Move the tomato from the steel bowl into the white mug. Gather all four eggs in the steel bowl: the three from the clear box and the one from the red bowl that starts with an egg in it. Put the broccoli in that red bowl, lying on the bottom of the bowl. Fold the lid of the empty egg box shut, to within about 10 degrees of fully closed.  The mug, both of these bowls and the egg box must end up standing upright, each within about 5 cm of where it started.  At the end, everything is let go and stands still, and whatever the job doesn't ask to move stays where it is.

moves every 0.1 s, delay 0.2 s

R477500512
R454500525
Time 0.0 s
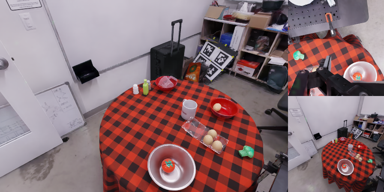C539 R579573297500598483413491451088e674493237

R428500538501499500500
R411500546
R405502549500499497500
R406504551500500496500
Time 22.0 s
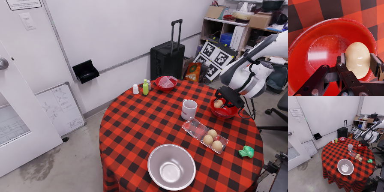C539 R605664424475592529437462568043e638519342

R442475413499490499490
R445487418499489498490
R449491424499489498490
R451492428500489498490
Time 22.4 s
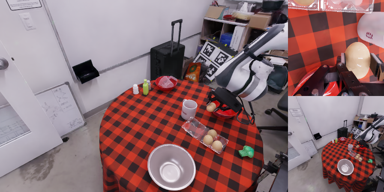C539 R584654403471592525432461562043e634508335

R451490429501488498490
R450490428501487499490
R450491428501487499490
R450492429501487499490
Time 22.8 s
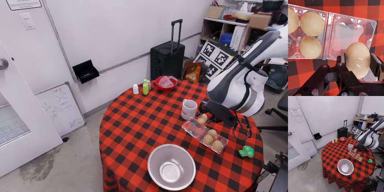C539 R566654383468593520424462553043e628506333

R450494430501487498490
R450494430501487498490
R448496432501488499490
R446497434501488499490
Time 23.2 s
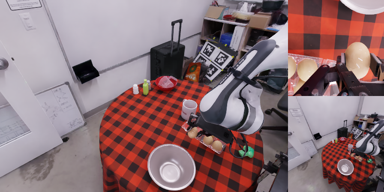C539 R548654362465593515417462541043e619506330

R446504440501489499490e451504471
R446510446502490499490
R452519461502492499490
R458527472502493499490
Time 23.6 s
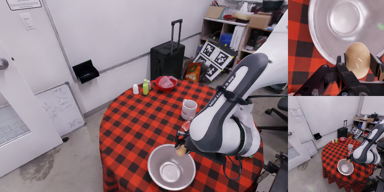C539 R530655341464593510412462529043e605508324

R468533487501495499490
R475536498501496499490
R483533507502497500490
R486529511502496500490
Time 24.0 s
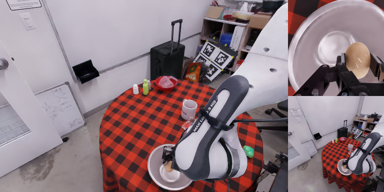C539 R518662330464593507410463523043e592515321

R489522511502496500490e490520505
R491515509502496500490
R493509505502496501490
R495504501502497501490
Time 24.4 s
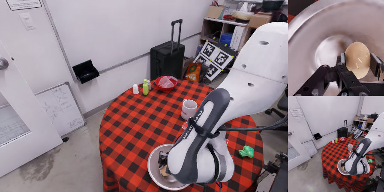C539 R515672331464593507410464522043e588524324

R497500501502497501490e497500496
R498497501e498496495
R500496501501499500514
R503496499501499499513
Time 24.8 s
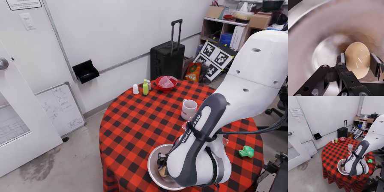C539 R513675332463593507409462520043e587527325

R503496499501499499513
R503495499501499499508
R502494499
R501493499
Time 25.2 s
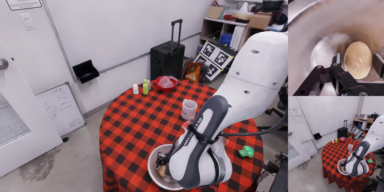C539 R513676333463593507409462519056e586528324

R501493500
R501493500
R501495500
R501498500
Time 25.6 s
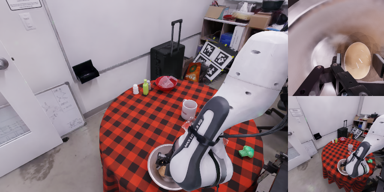C539 R513675332463593508409462519056e586527323

hold
R500502499
R500502499
hold
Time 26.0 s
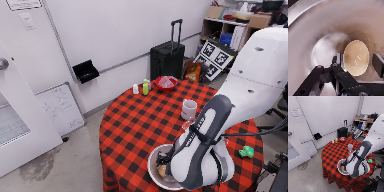C539 R514674332463593508409462519056e586525323

hold
hold
R513478497
R527455494
R542432497499502499500
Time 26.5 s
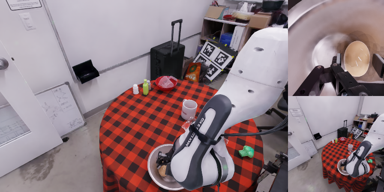C539 R514674332463593508409463519056e587524323

R552416501499504497500
R562420514499508495500
R567429523499511493500
R574447534498514491500
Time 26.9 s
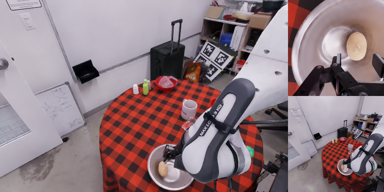C539 R523659332465593508409464521056e595511318

R577462543497517490500
R574476549496519489500
R569487550495520489500
R564497553495520489505
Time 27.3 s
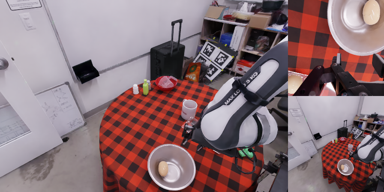C539 R545645344475596509410474536056e605492302

R561504557494520488505
R556509556494519489505
R550511556494518490500
R539516549495515491500
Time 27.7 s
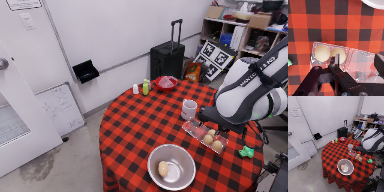C539 R566642360488599506419487557061e609488297

R530521541496513491500
R517526527497508493500
R509529516498504495500
R503525511499501496500
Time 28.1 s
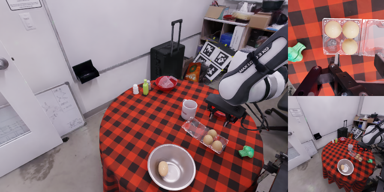C539 R581644371496600501430497571062e608490301

R499518509
R496512509
R494508508
R494507507
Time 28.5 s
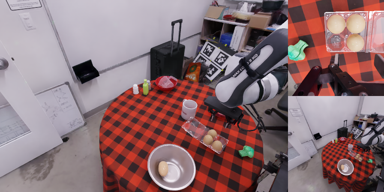C539 R584648372501600499432501573062e605493304

R495507507
R496507506
R498506505
R499504504
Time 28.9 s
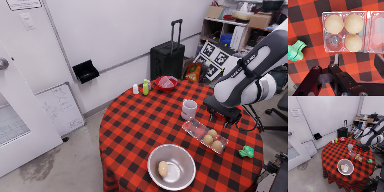C539 R582649373501600499432501573062e604494305

R500501502
hold
hold
R500498499
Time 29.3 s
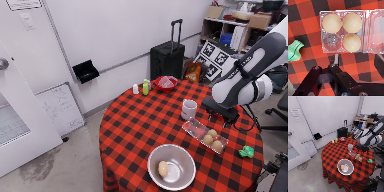C539 R582651374501600499432501573062e603495306

R500498499
hold
hold
hold
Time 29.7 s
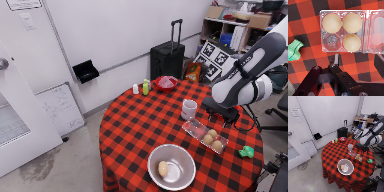C539 R582651374501600499431501573062e603496306

hold
hold
hold
hold
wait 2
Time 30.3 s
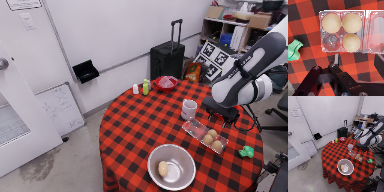C539 R582651375501600499431501573062e603495306

hold
hold
hold
hold
